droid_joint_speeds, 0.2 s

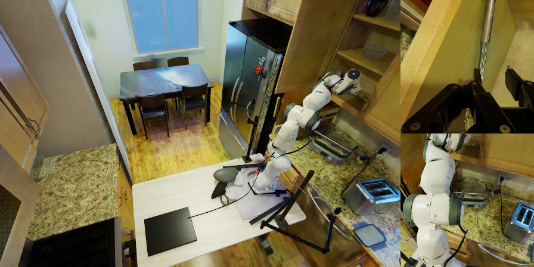R joints -15 1 32 -88 17 138 62, 693 241 609, 66 42 -62, 49 40 78, 32. Camera -834 -745 1411, 23 70 -67, 95 -31 0

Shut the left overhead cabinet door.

[0.18, -0.89, -0.30, -0.51, 0.24, -0.28, -0.44, 0.62]
